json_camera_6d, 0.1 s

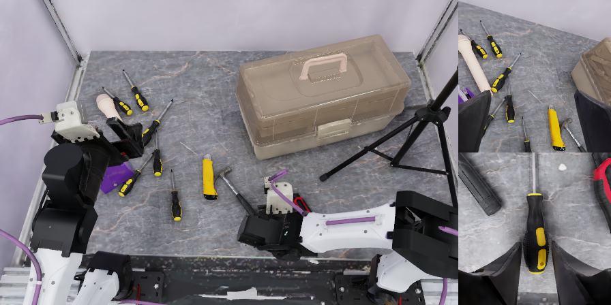R 113 194 968, 0 -18 98, 100 -6 -1, 35. L -232 -47 789, 7 -78 62, 94 -16 -30, 89. Camera 962, -3 -50 -87
{"right": {"position": [0.113, 0.194, 0.968], "rotation": [-0.058, -0.983, -0.176, 0.998, -0.057, -0.010], "gripper": 0.035}, "left": {"position": [-0.232, -0.047, 0.789], "rotation": [-0.335, -0.605, -0.722, 0.940, -0.160, -0.302], "gripper": 0.089}}

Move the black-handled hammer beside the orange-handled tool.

{"right": {"position": [0.100, 0.165, 0.930], "rotation": [-0.080, -0.981, -0.175, 0.997, -0.081, 0.002], "gripper": 0.035}, "left": {"position": [-0.232, -0.047, 0.788], "rotation": [-0.335, -0.605, -0.722, 0.940, -0.160, -0.303], "gripper": 0.089}}
